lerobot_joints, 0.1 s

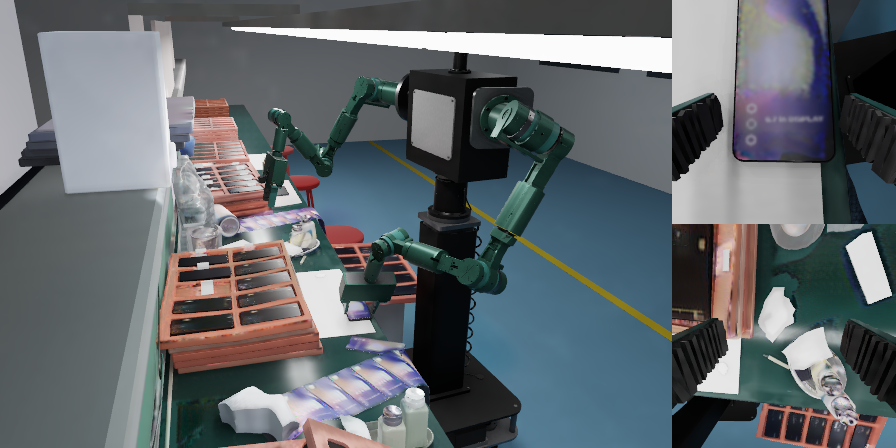R joints -77 63 115 -120 31 127 9, 433 -440 246, 23 3 -97, -2 -100 -3, 80. L joints 61 83 -27 -78 -40 58 32, 275 54 29, -2 -50 -86, -98 18 -8, 80. Camera 840 1415 841, -32 -88 -34, -94 34 0
{"right_j1.pos": -77.3, "right_j2.pos": 62.8, "right_j3.pos": 114.6, "right_j4.pos": -120.1, "right_j5.pos": 30.6, "right_j6.pos": 126.9, "right_j7.pos": 9.5, "right_grip.pos": 100, "left_j1.pos": 61.2, "left_j2.pos": 83.3, "left_j3.pos": -26.8, "left_j4.pos": -78.2, "left_j5.pos": -40.2, "left_j6.pos": 57.5, "left_j7.pos": 32.3, "left_grip.pos": 100}

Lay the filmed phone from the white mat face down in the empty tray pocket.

{"right_j1.pos": -77.3, "right_j2.pos": 62.8, "right_j3.pos": 114.6, "right_j4.pos": -120.1, "right_j5.pos": 30.6, "right_j6.pos": 126.9, "right_j7.pos": 9.5, "right_grip.pos": 100, "left_j1.pos": 58.4, "left_j2.pos": 84.2, "left_j3.pos": -27.3, "left_j4.pos": -73.8, "left_j5.pos": -47.2, "left_j6.pos": 58.9, "left_j7.pos": 35.0, "left_grip.pos": 96}
